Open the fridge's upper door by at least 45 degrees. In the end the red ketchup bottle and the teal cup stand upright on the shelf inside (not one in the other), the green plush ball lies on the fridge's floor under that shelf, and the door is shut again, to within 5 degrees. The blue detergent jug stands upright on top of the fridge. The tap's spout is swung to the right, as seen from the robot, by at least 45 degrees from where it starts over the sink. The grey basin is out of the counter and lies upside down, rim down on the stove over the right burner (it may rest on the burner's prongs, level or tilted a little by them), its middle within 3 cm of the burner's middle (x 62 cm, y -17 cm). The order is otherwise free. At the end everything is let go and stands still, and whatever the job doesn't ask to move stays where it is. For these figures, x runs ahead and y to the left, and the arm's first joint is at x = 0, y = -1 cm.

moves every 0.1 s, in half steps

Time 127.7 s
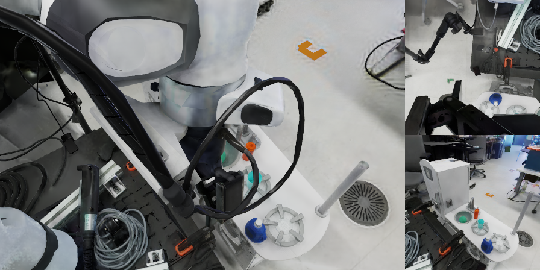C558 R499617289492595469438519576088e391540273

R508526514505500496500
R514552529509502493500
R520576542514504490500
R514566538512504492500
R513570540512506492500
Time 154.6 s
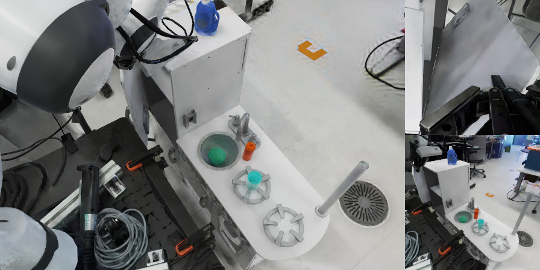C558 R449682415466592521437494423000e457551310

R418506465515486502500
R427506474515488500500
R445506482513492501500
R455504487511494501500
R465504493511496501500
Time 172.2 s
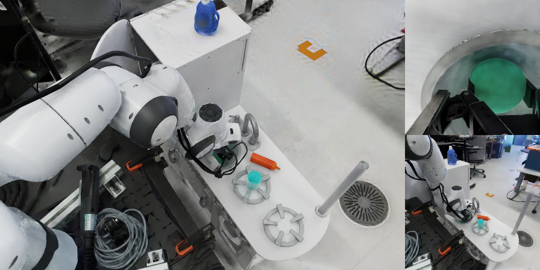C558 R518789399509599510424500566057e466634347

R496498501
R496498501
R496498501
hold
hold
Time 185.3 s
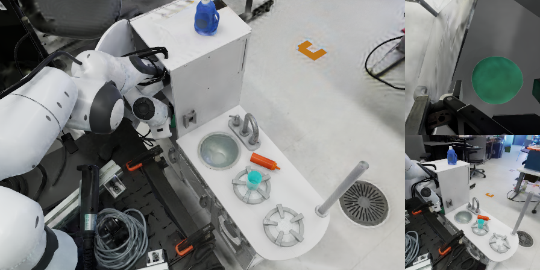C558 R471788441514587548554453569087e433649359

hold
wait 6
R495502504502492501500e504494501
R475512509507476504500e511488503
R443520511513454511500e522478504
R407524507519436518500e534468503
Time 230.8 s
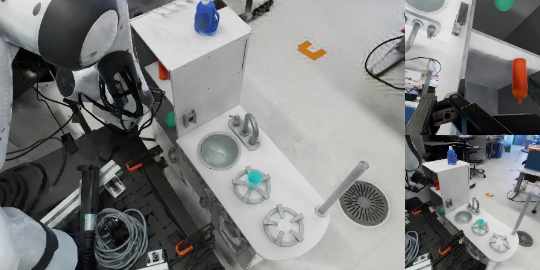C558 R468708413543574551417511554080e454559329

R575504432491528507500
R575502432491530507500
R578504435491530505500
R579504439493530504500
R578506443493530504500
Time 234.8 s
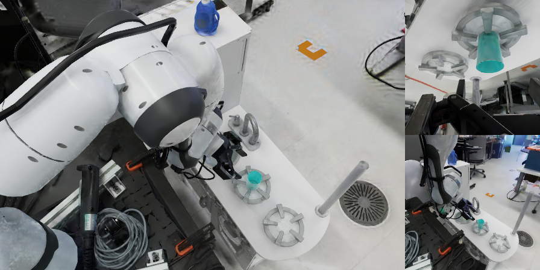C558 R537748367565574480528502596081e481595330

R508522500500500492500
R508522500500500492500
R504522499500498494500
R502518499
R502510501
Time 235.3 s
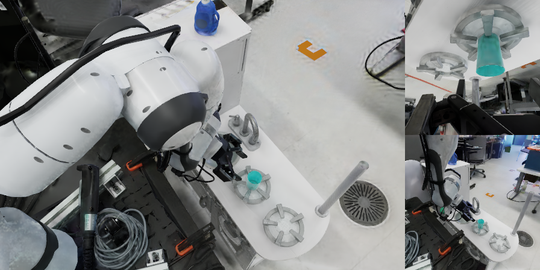C558 R537751366567572480527501596081e481598330

hold
R503494503
R501494502
R499494498
R498494499
R498496499
R497496497
R498496499
R497496497
R497496497
R514520492
R527540486500496500500
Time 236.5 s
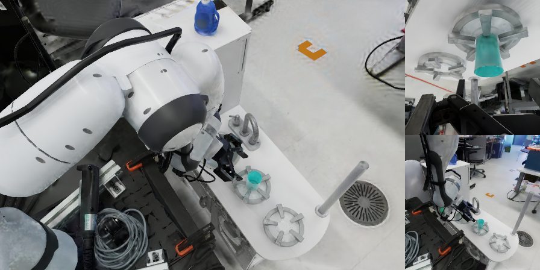C558 R538751367568571481527501596081e482600330

R537556484502494499500
R532556487
R529560492503496503500e529562471
R527558499503496503500e530562467
R527554501504498505500
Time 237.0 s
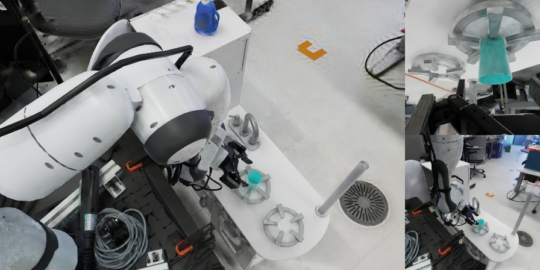C558 R543757364570570483523500597081e484605328

R527550499
R523544502501498504500
R516536506e521544469
R512534507e520542468
R515532502
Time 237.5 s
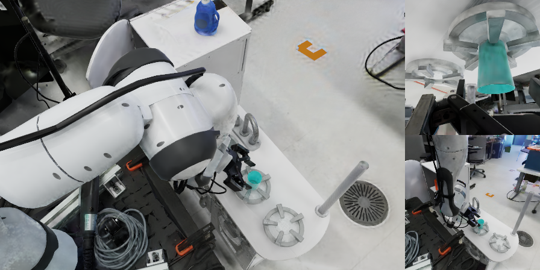C558 R546761364569570485522499598081e487610324

R518534497499498502500
R520534497
R515530500e513540473
R509526502e512534476
R506522500
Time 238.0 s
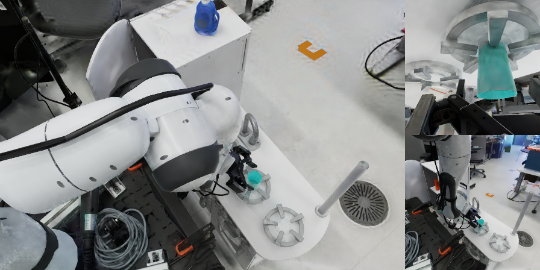C558 R547763364570570486521499598081e489613321

R508520498
R508518498
R506516498
R504516499
R501512498
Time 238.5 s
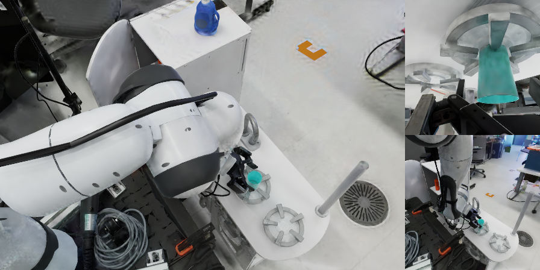C558 R548765363569571485521500598081e490615320

R502508499
hold
hold
hold
hold
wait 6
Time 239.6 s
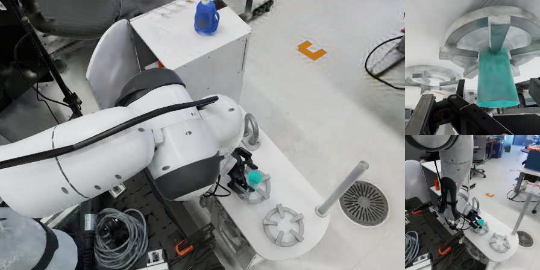C558 R549766364569571485521500598081e490617319

R499496498500500500460
R498496499500500500460
R498496499500500500460
R498496499500500500460
R498496499500500500460
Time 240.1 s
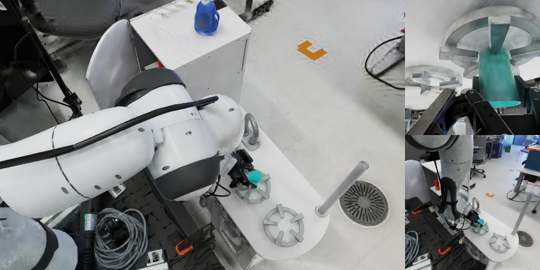C558 R549766364569571485521500598047e490617319

R498496499500500500460
R498498499500500500460
R498498499500500500460
hold
hold
hold
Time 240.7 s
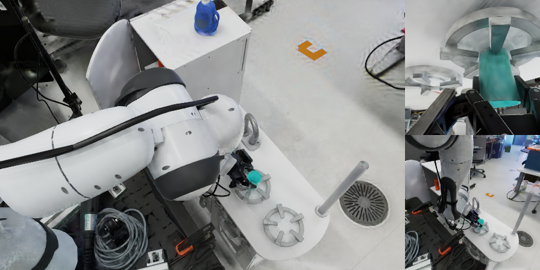C558 R548766364569571485521500598047e490616319

hold
hold
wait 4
R502472499500484500490
R501444502500468500490
R494408514499456502490
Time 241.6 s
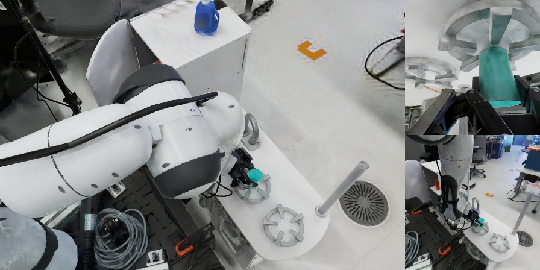C558 R549762365571570491512501599047e490612319

R484384523500452506490e500378456
R468364536498450509490e492366455
R454356546496450509490
R438358554494452510490
R430362561492452508490
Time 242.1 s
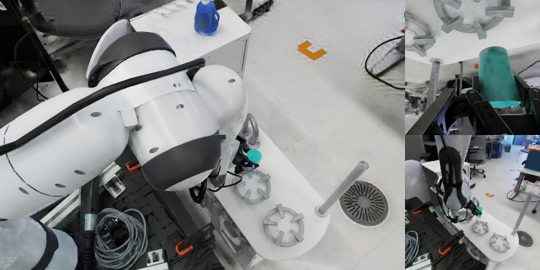C558 R544740373569572510483502599047e487591314

R416368564492454508490
R410374564493456506490
R400384560493460504490
R394390558493462504490
R398410551495466504490
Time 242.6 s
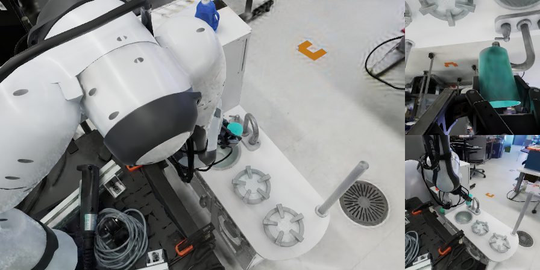C558 R527720384562574524459504591047e478573313

R404424545496472501490
R412436541496476501490
R440454529496482501490
R440460531496484501490
R434464533498484501490
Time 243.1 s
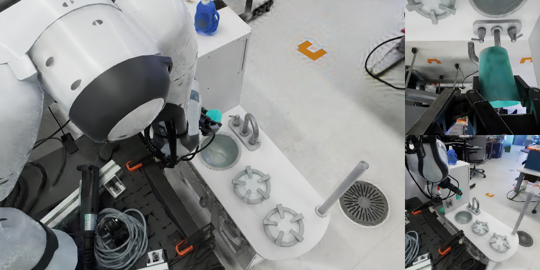C558 R512711389559575531448505585047e470564314

R421464538499482502490
R437468534498484501490
R435468536498484501490
R431470537498484501490
R420470543500482500490
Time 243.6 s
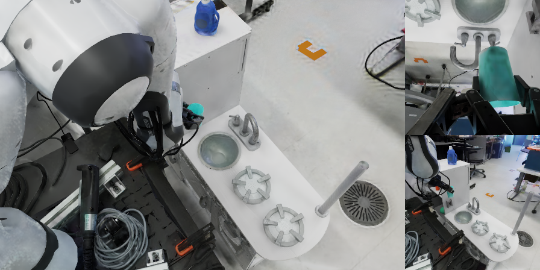C558 R498709393554576536440506580047e466560316

R440474537500486500490
R438476540499486498490
R436480545501486498490
R425482552501484498490
R421484559503482497490
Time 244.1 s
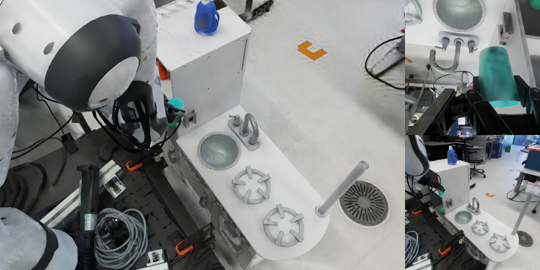C558 R483708398549577541431505573047e462558318

R421488567503482497490
R446488558503486497490
R450496568505486496490
R453504577505484496490
R461506571506488498490
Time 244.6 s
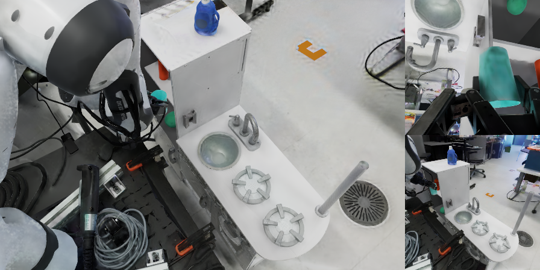C558 R471707405546576547425505566047e460559322

R466514588506486498490
R473522605508484500490
R477524614508484500490
R486534624509484502490
R496540630507486502490
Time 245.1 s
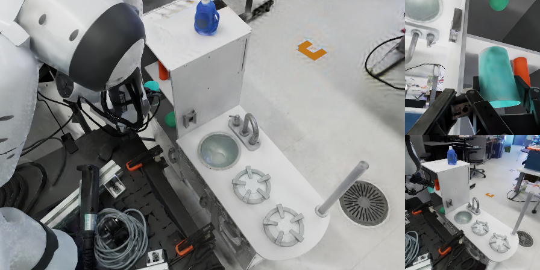C558 R465710416542574553420504560047e462564328

R504542628507488502490
R515552624506492500490
R523558614504494501490
R526556601504496501490
R528556586504498501490
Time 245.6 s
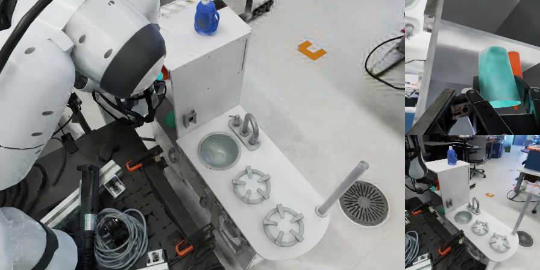C558 R468716431541572556418502557047e466575334

R526552572504500501490
R525548560
R523542554504502501490
R520536549
R516526543
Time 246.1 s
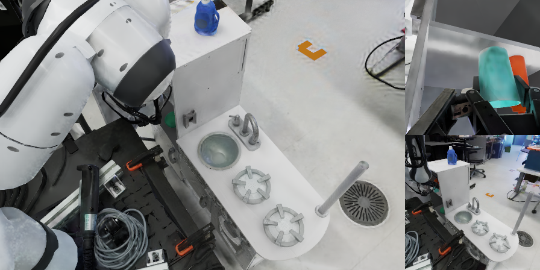C558 R470722436541572556419500559047e469583338

R513524538
R511524534501502498490
R511526532
R513528532501504498490
R512526530
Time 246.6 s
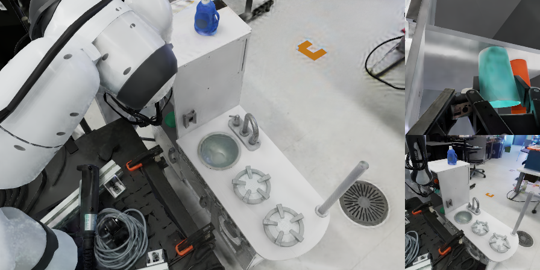C558 R471725438542572556420500560047e470586339

R512522528
R512518528
R509512526
R509510526
R509510526
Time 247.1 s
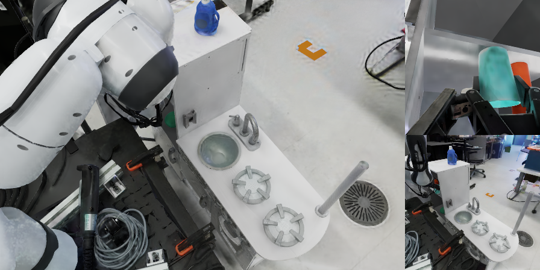C558 R471726438542572556420500560047e470587339

R509510526
R508510523
R506508515
R504506507
R502502501
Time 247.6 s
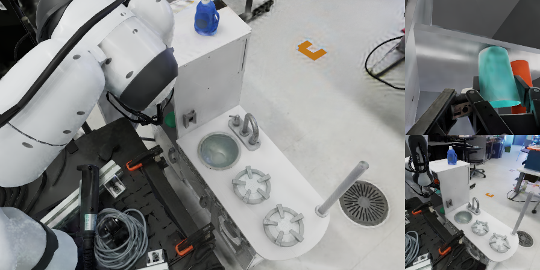C558 R472728441543571556420500560047e469590341

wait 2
R499498496
R499498496
R499498496
R499498496
R499498496
R499496496
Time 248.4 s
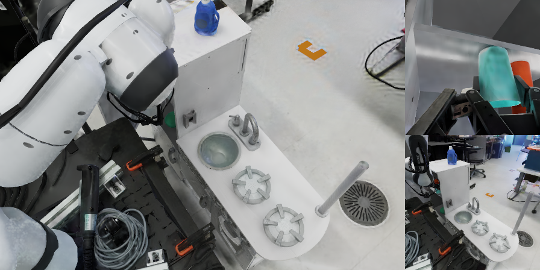C558 R473728441543571556420500560047e470590341

R499496498
R499496498500500500518
R499496498500500500518
R499496498500500500518
R499496498500500500511
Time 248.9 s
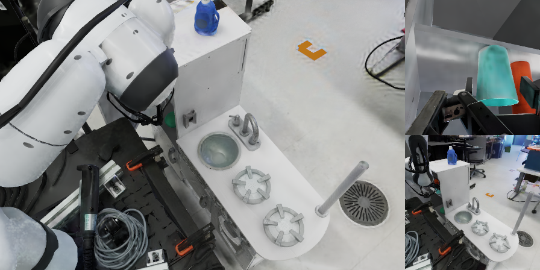C558 R473728441543571556420500561063e470590341

R499496498
R499496498
R499496498
R499496498
hold
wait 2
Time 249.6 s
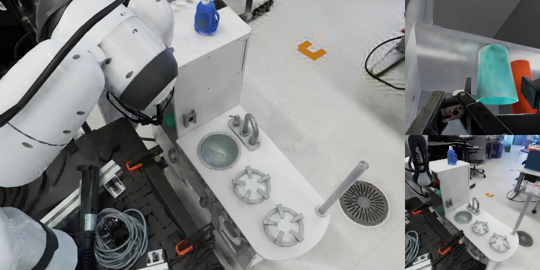C558 R473728441543571556420501561065e469590341

hold
R489482491501496502500
R481462482501492502500
R468444467496488501500
R459430455494484502500
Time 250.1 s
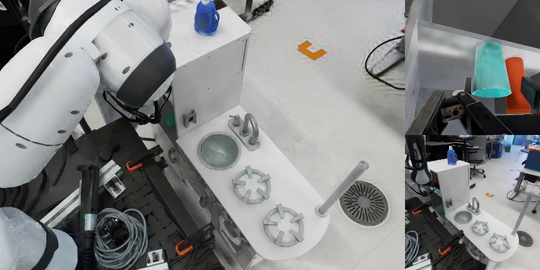C558 R469724439541571557419501558065e468585339

R457424433490480501500
R458420416487478499500
R470432415487482497500
R483444424489486497500
R490456441491490498500
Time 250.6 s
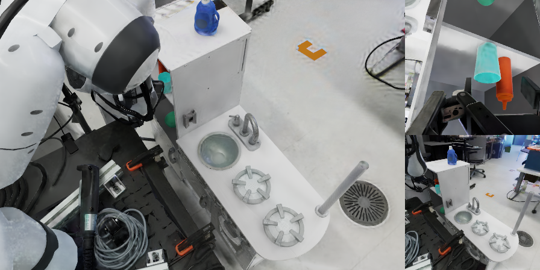C558 R463713426536575556413506549065e464571332

R492466457494492500500
R493474469496494499500
R494478479498494501500
R493480483
R494482487499494502500
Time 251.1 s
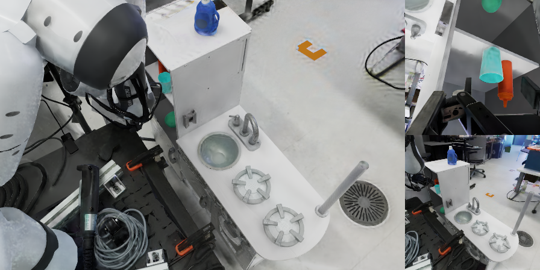C558 R462710420536576554412509546065e461565329

R497482488499494502500
R497480490499494502500
R497482497
R496484501
R495488505
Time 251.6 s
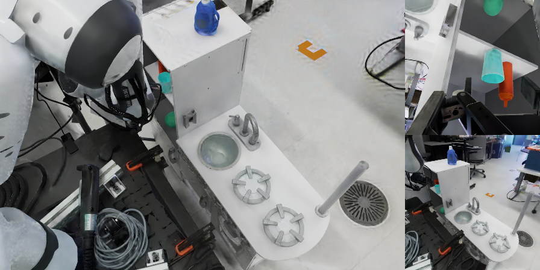C558 R462708417536577554411510545065e460563327

R496490507
R496492509
R498492509
R500492508
R500494508
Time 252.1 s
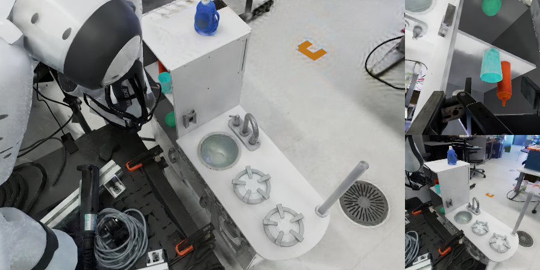C558 R462707417534577554411509545065e460562327

R502496508
R500498508
R500500508
R500502506
R499502504
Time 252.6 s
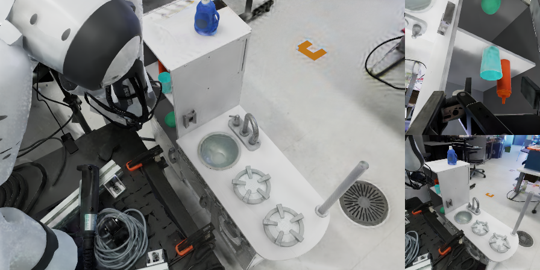C558 R462707418534577554411508544065e460562326

R499504502
R499504502
R499504502
R498504501
R498504501
R498504501
R498504501
R498504501
R480506487494496514460
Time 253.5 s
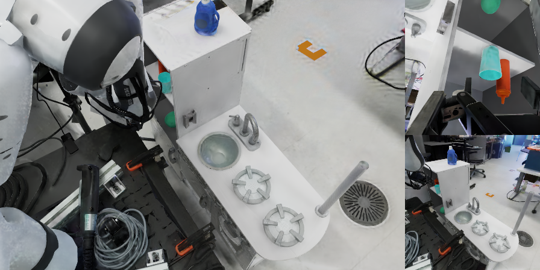C558 R461707418533577554410508543063e461562326

R462506473487492528460
R450502462483490538460
R452498453483490542460
R451496449483490544460
R446494448484488546470
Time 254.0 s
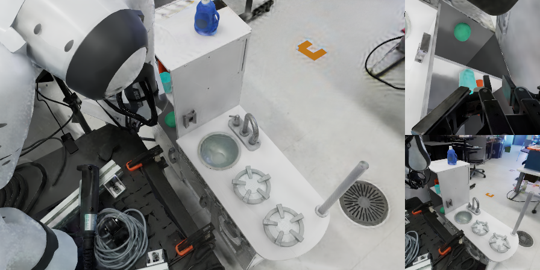C558 R451707412510586549407490536021e463562324

R439494450486488547480
R433496452488488547490
R428496456492490548500
R424494457495490551500
R416490465500492552500
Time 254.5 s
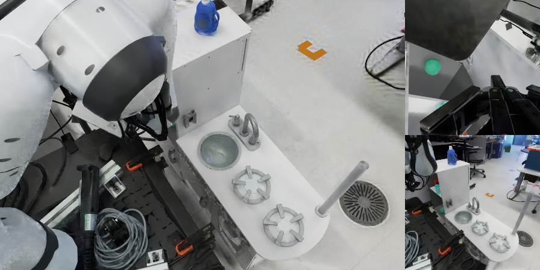C558 R437705400476588541412462530000e470567320

R412488472506492552500
R434492487506496538500
R429490499514500536500
R419486508518502535500
R427484512517502531500
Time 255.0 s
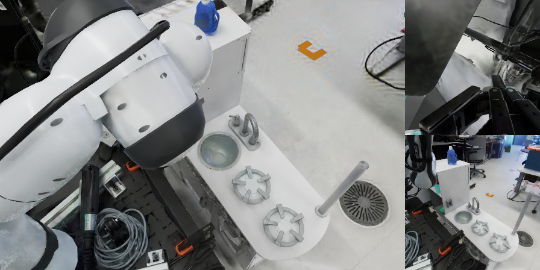C558 R425703397456578544423442526000e482578313

R435490534518508522500
R441496558521512515500
R455498556519512507500e551606451
R495500543517514502500e544588434
R537500527515518494500
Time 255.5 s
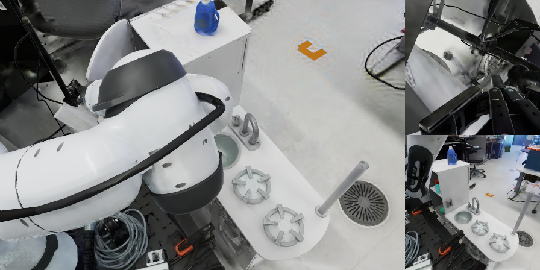C558 R416702405449567555431431520000e492595304

R574500511513522488500
R593498499512522482500
R606496500511522478500
R614496506510522475500
R589496509506518476500
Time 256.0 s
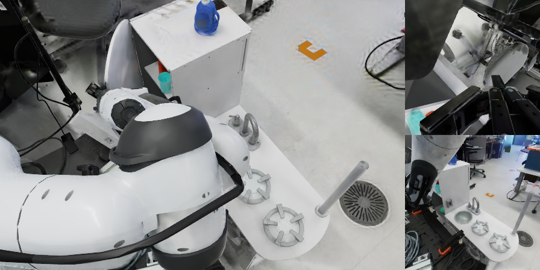C558 R432702404461565565428434523000e495601289

R584498512504516476500e501502442
R582498513501514475500e500504446
R574500511500514477500
R580500513500516479500
R585500516500516477500
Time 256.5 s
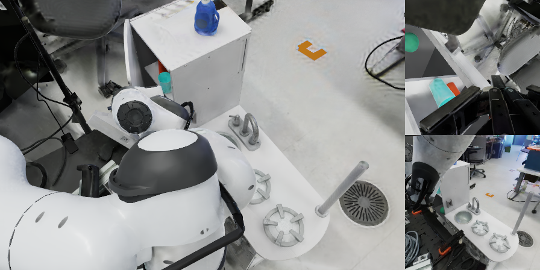C558 R447702407475567570422443526000e495602280

R581500517500516479500
R587500522500516477500
R585502524500516477500
R580502526498514478500
R564502522499512480500
